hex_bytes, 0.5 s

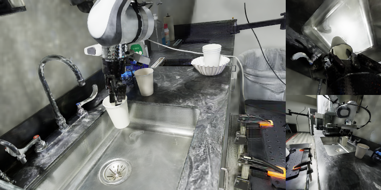R -151 328 582, -18 98 -9, 47 1 -88, 55. Camera 418, -8 47 88, 99 16 0

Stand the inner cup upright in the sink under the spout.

86B80ED187F27FE7F35C6
